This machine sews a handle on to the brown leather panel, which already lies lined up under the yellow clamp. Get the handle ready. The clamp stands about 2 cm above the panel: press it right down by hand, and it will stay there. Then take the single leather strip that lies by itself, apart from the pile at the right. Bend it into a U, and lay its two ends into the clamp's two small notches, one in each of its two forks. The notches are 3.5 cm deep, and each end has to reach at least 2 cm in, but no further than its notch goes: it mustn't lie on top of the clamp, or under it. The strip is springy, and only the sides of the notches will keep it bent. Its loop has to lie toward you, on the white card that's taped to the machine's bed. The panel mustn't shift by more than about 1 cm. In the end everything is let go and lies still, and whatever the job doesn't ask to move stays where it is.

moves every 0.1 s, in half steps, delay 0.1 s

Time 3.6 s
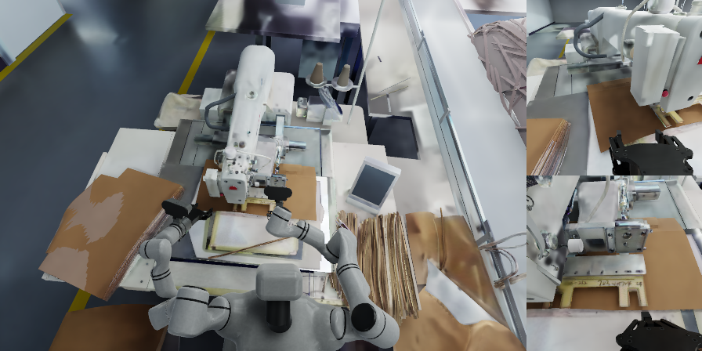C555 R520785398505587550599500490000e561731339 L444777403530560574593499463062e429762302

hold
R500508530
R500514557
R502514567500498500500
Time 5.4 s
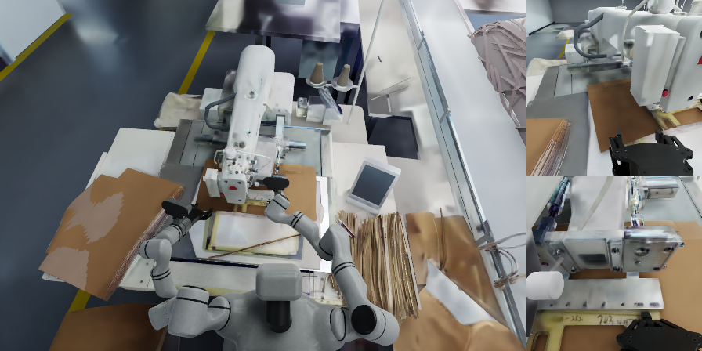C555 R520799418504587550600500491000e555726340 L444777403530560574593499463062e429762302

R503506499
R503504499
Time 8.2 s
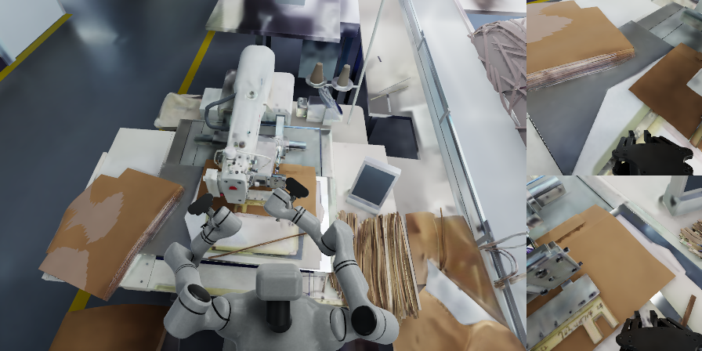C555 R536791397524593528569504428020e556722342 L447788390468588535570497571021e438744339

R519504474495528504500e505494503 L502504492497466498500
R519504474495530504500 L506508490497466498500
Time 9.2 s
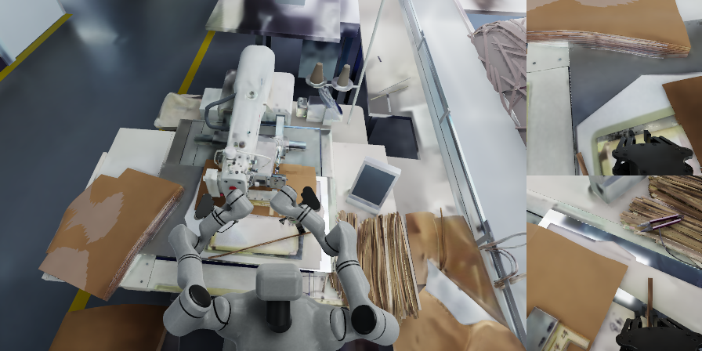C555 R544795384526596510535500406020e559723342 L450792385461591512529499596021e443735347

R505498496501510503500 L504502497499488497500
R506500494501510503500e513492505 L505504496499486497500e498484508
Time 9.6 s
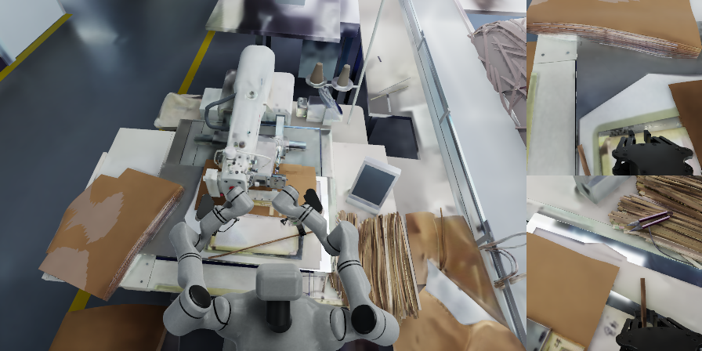C555 R545796382526596506527499404020e561723342 L451793384461592508520500598021e444733349

R504498500502508501500 L501500498501490498500
hold
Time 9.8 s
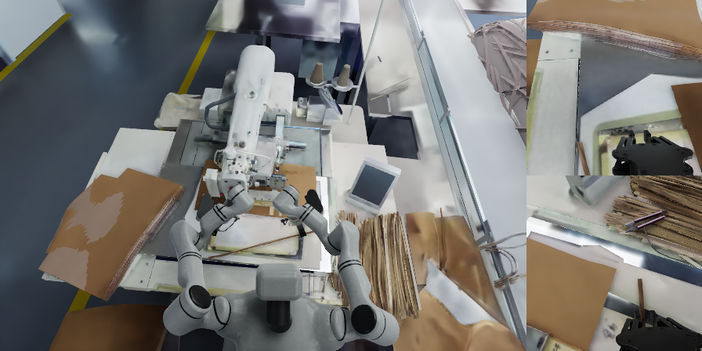C555 R545796382526596506525499403020e561723342 L451793384461592507517500599021e444732349

R500498504 Le495490504
R499496506 Le495490504
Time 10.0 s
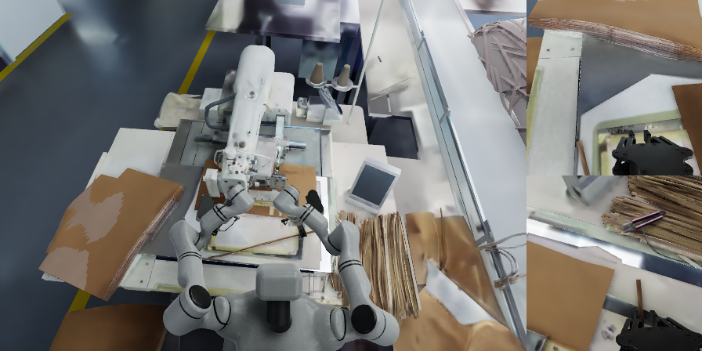C555 R546796381526596506524499403020e562723342 L451794384462592506516500599021e443732349

R499496506 L500498504
R497496505
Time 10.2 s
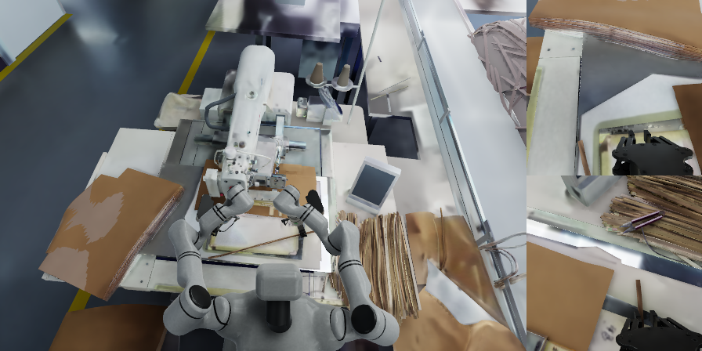C555 R546796381526596505524499403020e562723342 L451793384461592507516499599021e443731349

R497496505
R497498505
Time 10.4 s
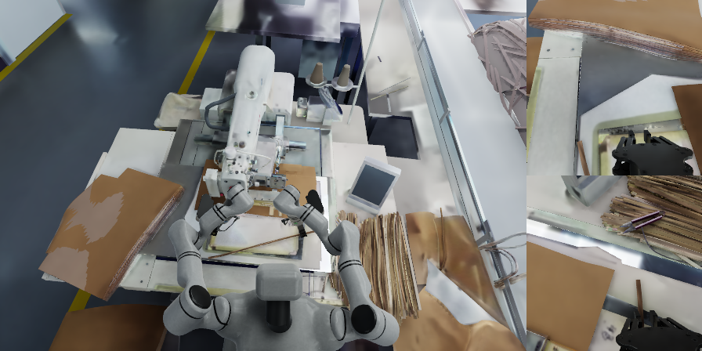C555 R546796381526597506524499403020e562723342 L451793384462592507516500599021e443731349

R500498504
hold
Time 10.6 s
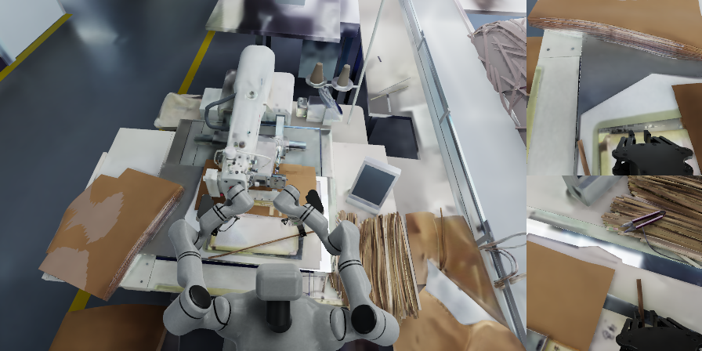C555 R545795382526597506524500403020e562723342 L451794384462592507516500599021e443731349

hold
hold
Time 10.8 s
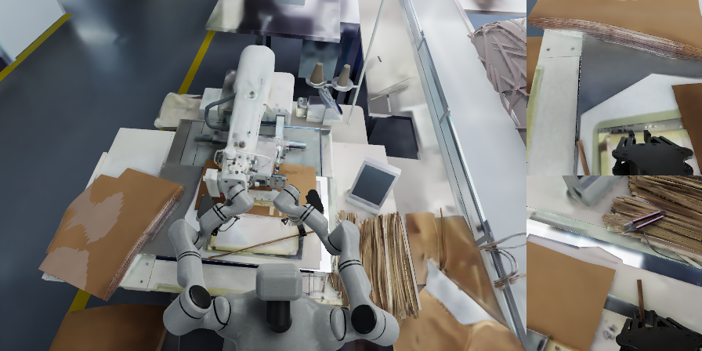C555 R546795382526596506524500403020e562723342 L451794384462592507516500599021e443731349

hold
R504508500
R508514502
R511518501
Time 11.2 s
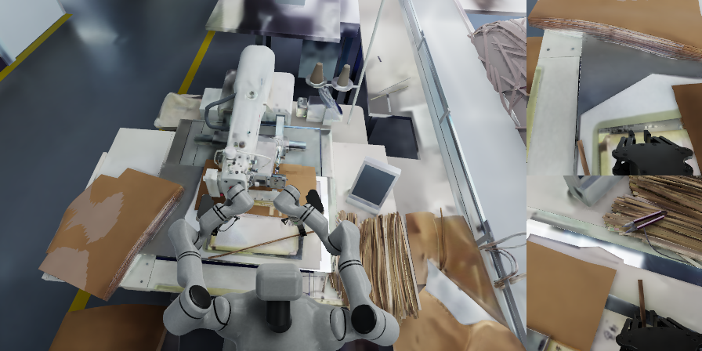C555 R546796382525596507524500403020e562723342 L451794384462592507516500599021e443731349

R509516500
R506516497
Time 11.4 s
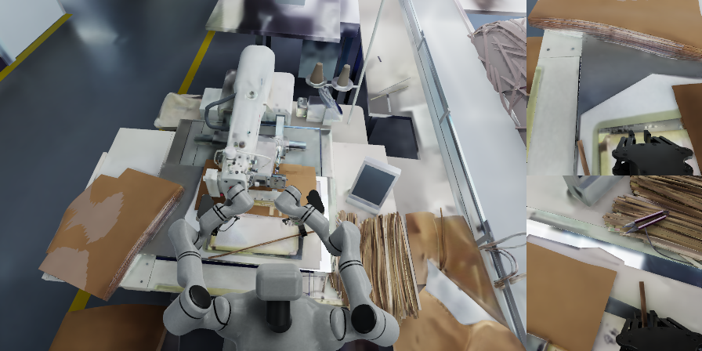C555 R547798383525597507524500403020e563724342 L451794384462592507516500599021e443731349

R502516497
R499516497
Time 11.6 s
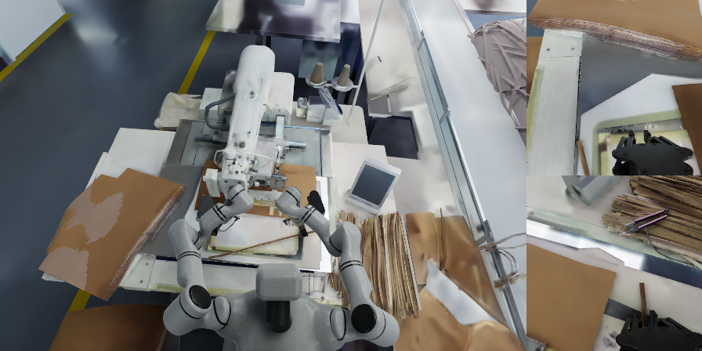C555 R547799383525596507524500403020e563724342 L451794384462592507516500599021e443731349

R501514498
R502510497
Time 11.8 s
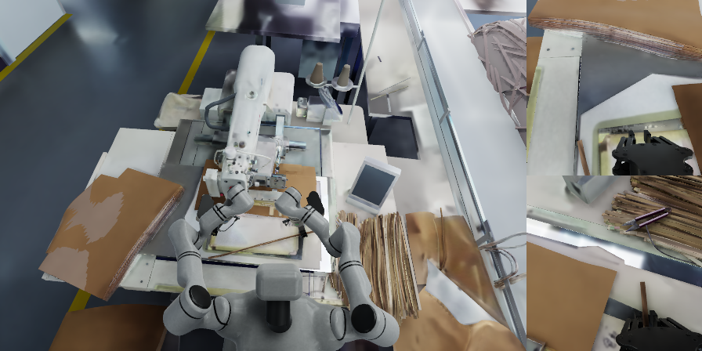C555 R547800383525597507524500403020e563725341 L451794384462592507516500599021e443731349

R502506497
R502504497
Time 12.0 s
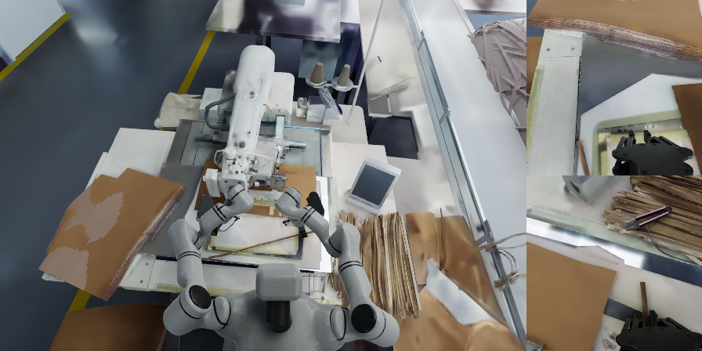C555 R547800382525597506524500403020e563725341 L451794384462592507516500599021e443731349

hold
hold
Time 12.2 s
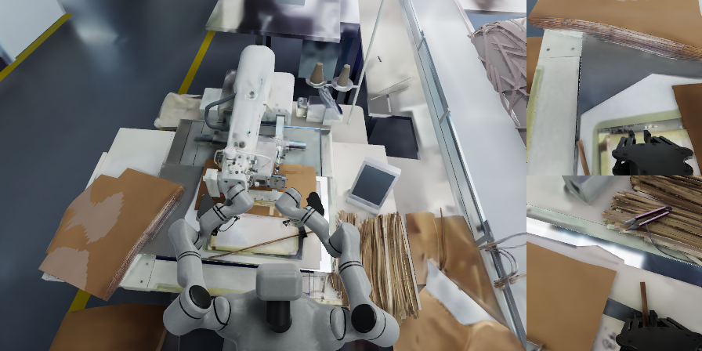C555 R547801382525597506524500403020e563725341 L451794384462592507516500599021e443731349

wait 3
R500504500500500500491
R500508500500500500491
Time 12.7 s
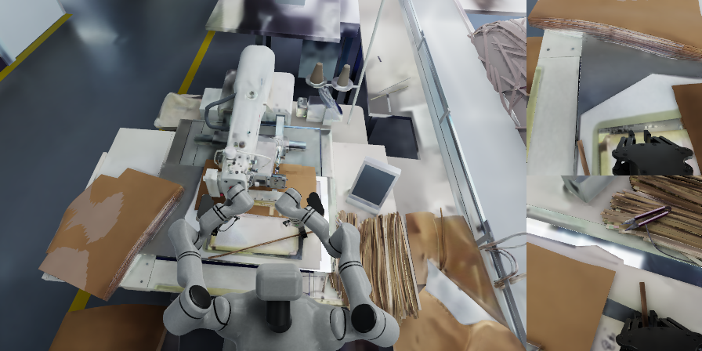C555 R547801382526596506524500403018e563726341 L451794384462592507516500599021e443731349

R500506500499500502483
R500504500499500502487
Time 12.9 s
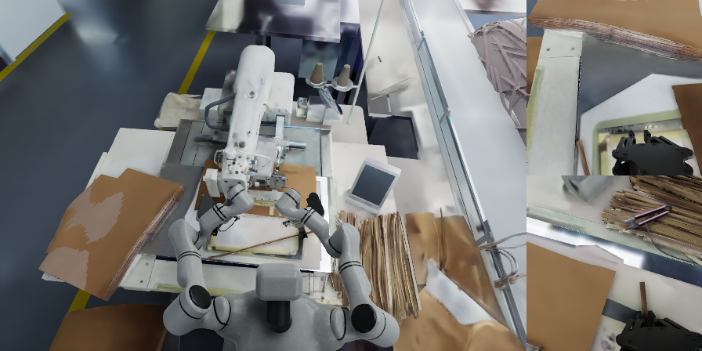C555 R547802382525597506524500403007e563726341 L451794384462592507516500599021e443731349

R500502500500500500495
R500500500500500500495
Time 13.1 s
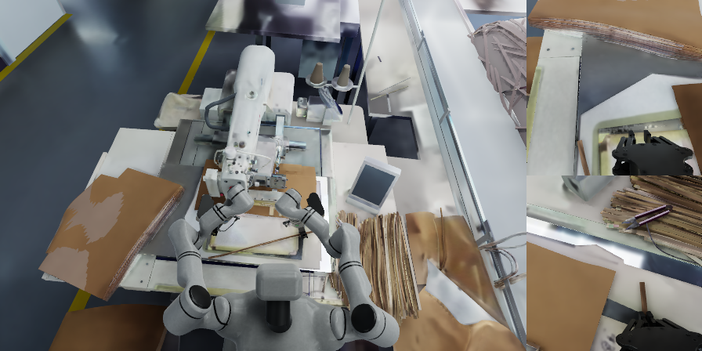C555 R547802382525597506524500403007e563726341 L451794384462592507516500599021e443731349

R500500500500500500495
R496490495500506500494
R493480492500510500494
R481480480500520500494
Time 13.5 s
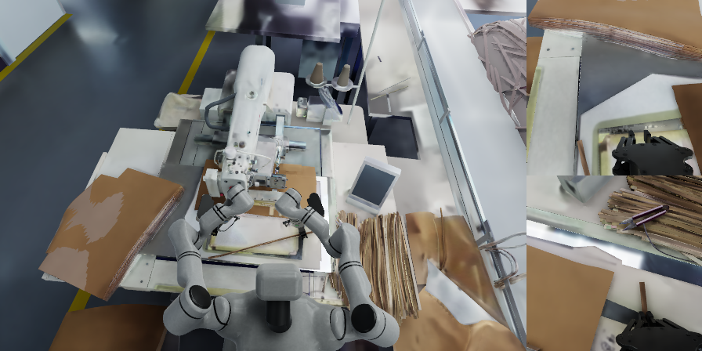C555 R547800381526597505520500402007e562725341 L451794384462592507516500599021e443731349

R473486474500530500494
R478492481500518500494
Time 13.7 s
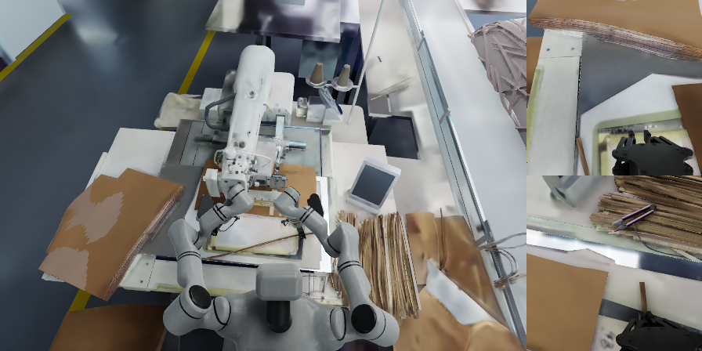C555 R545799379526597502508500400007e560725341 L451794384462592507516500599021e443731349

R482496483500516500494
R483498481500520500494
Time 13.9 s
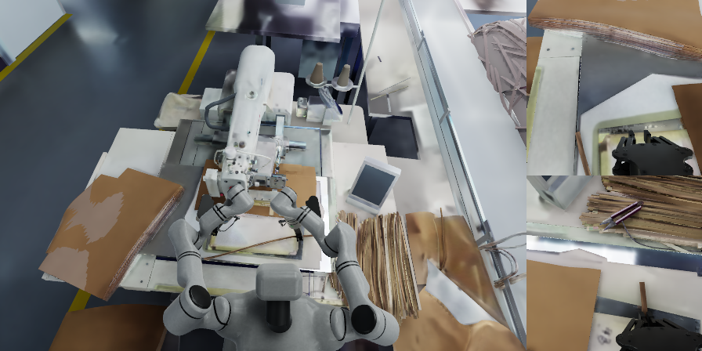C555 R543799377526597501502500400007e558724341 L451794384462592507516500599021e443731349

R483498481500518500494e489486503
R485498485500514500494e494486503
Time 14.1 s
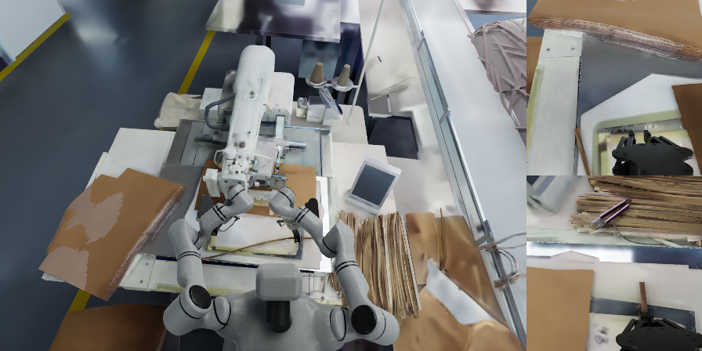C555 R542799375526597499497500400007e557724341 L451794384462592507516500599021e443731349

R489496491500512500494
R490496492500512500494
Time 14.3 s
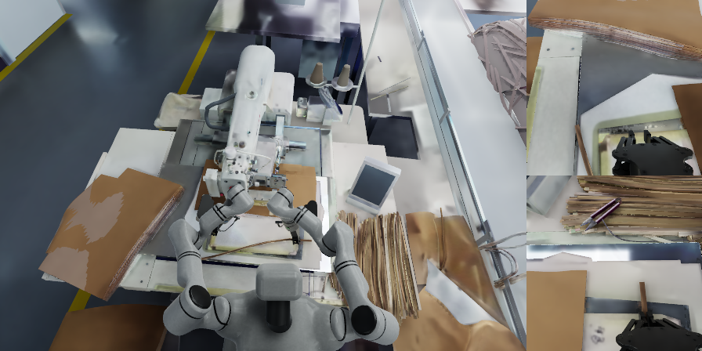C555 R541799374526596498490500400007e557723341 L451794384462592507516500599021e443731349

R487498490499510502494
R488498489500510500494
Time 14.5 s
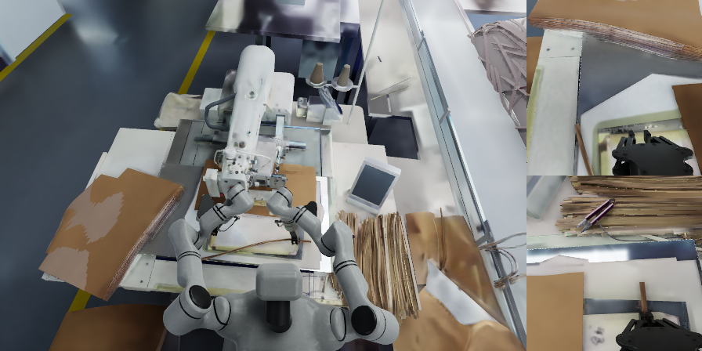C555 R540799373526597496486500401007e556723341 L451794384462592507516500599021e443731349

R488498489500510500494
R492498493
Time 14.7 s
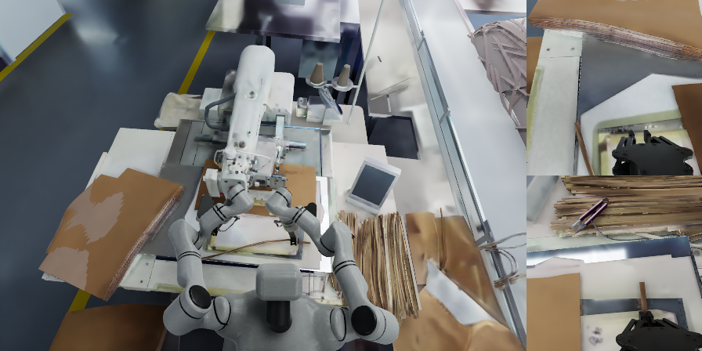C555 R539799372526597496482500402007e555723341 L451794384462592507516500599021e443731349

R497498498
hold
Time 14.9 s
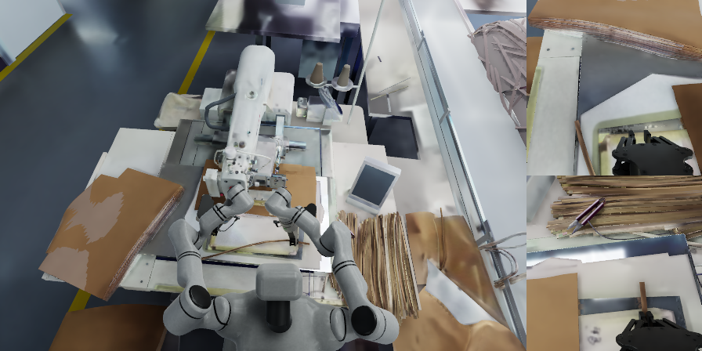C555 R539799372526597495481500402007e555723341 L451794384462592507516500599021e443731349

hold
hold
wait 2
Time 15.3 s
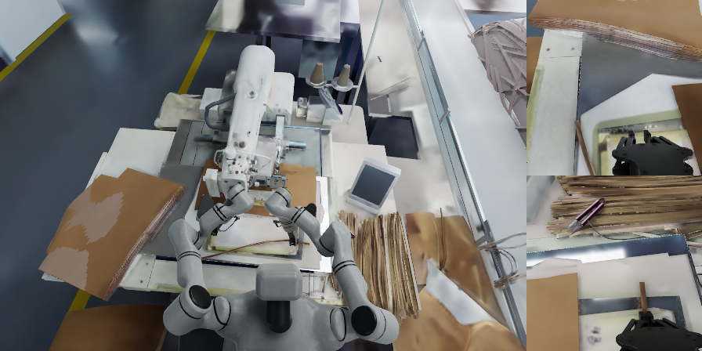C555 R538799372525597495482500402007e555722341 L451794384462592507516500599021e443731349

hold
hold
R500480500500500504494
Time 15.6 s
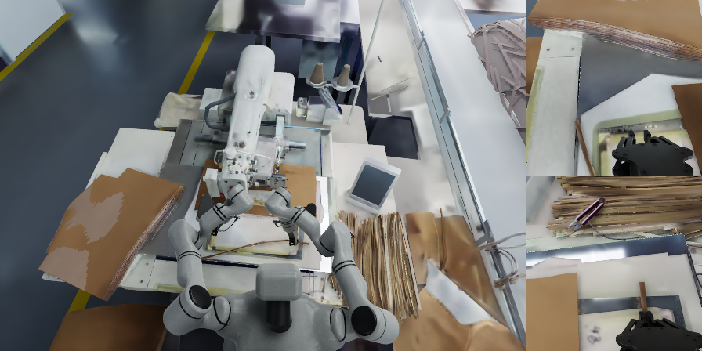C555 R538799372525597495482500402007e555722341 L451794384462592507516500599021e443731349

R502462501501500510494
R509448505503502511494
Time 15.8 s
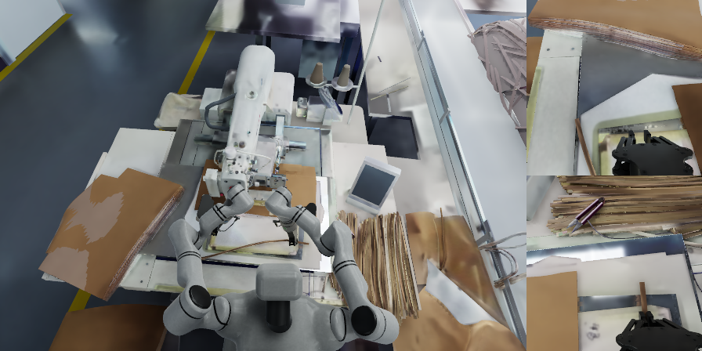C555 R537795372522597496482500402007e557722342 L451794384462592507516500599021e443731349

R510446503503504511494
R509450505503502511494
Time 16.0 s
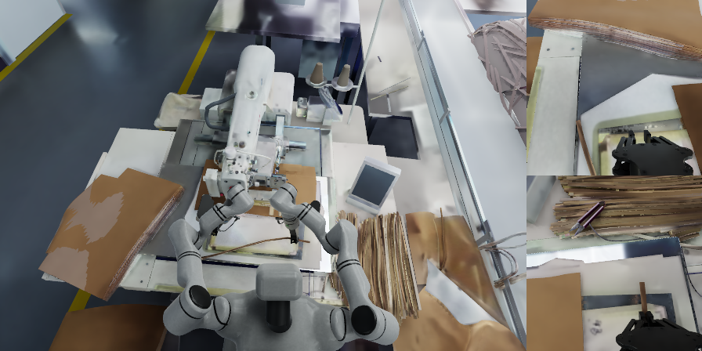C555 R538789372518598496481500402007e561720343 L451794384462592507516500599021e443731349

R509456505501502510494e536474509
R507476504e524478506
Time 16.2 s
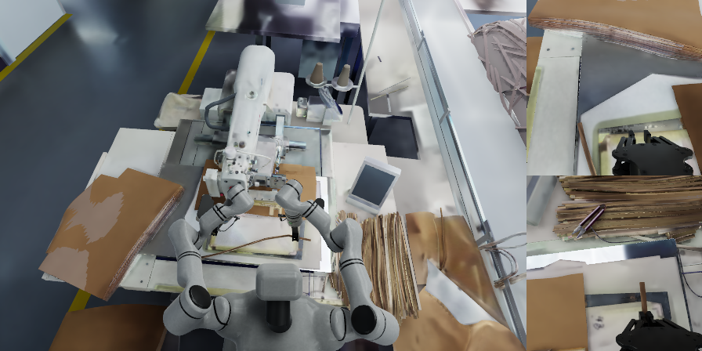C555 R538785371514599496481499402007e564718343 L451794384462592507516500599021e443731349

R506490506
hold
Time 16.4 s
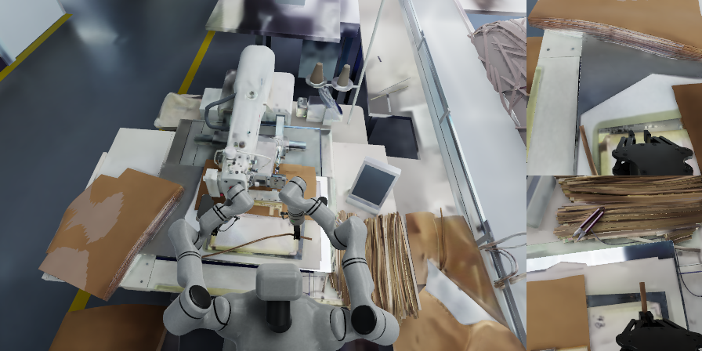C555 R539784372514599496480499402007e565717344 L451794384462592507516500599021e443731349

hold
hold
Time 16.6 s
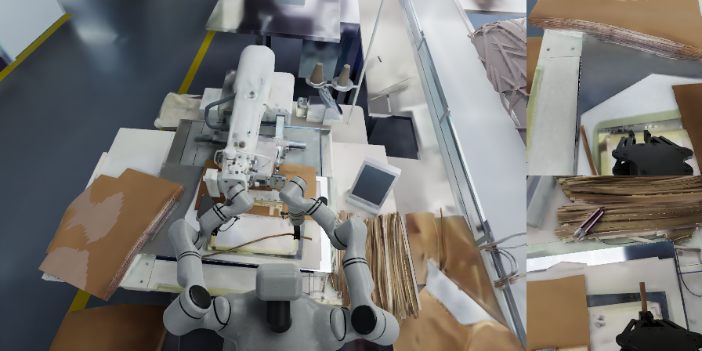C555 R539784372514599496480499402007e565717344 L451794384462592507516500599021e443730350

Le488474509
Le475448516
L497494505e474432518
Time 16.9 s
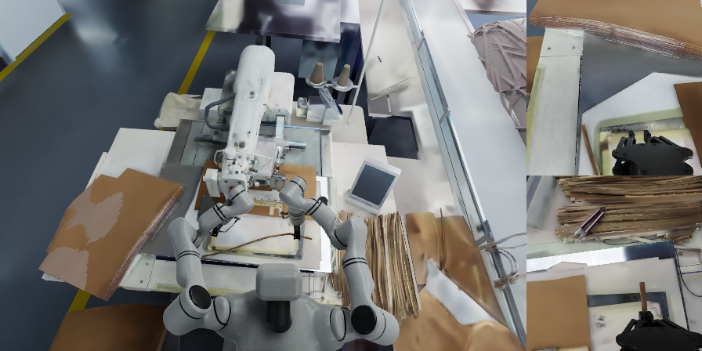C555 R539784372514599496480499402007e565717344 L451794384462592506516500599021e442728350

L496496503e480426516
L496496503e484418516
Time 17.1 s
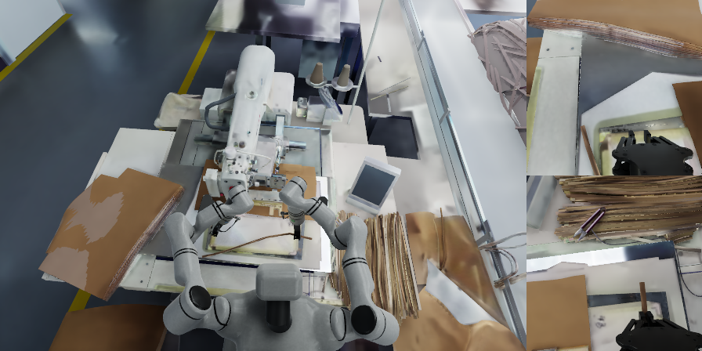C555 R539784372514599497480499402007e565717344 L452794384462592506518501598021e439721352

L494496503e490410515
L492498498500494500500
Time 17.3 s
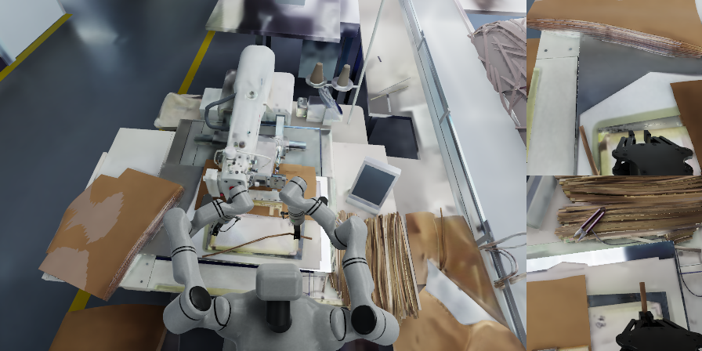C555 R539784372514599497480499402007e565717344 L452794385462592508519500598021e439716353

L491500495500492500500
L492504489497494501500
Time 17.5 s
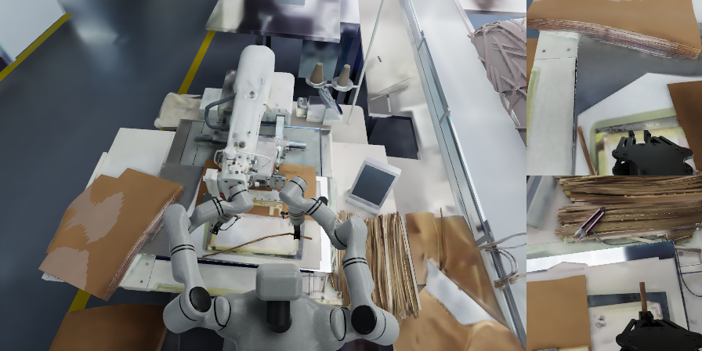C555 R539784372514599497480499402007e565717344 L451793385462592508518499598021e438713354

L495504493
L494502494
